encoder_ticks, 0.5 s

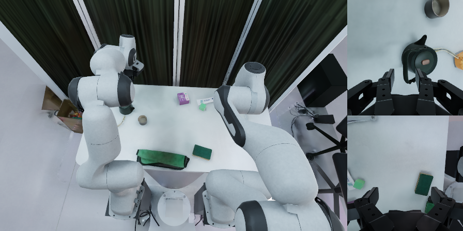R joints 1 -40 0 -153 -1 113 46, 329 -247 312, -2 -1 -100, -100 -1 2, 85. L joints 5 31 0 -99 7 111 62, 578 328 131, -33 9 -94, -91 25 34, 36. Camera -149 6 1141, 48 2 -88, 7 -100 2
2060,1593,2049,302,2040,3329,2569,85,2106,2396,2048,921,2133,3306,2751,36

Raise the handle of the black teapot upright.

2060,1593,2049,302,2040,3329,2569,85,2108,2411,2053,882,2134,3362,2748,36
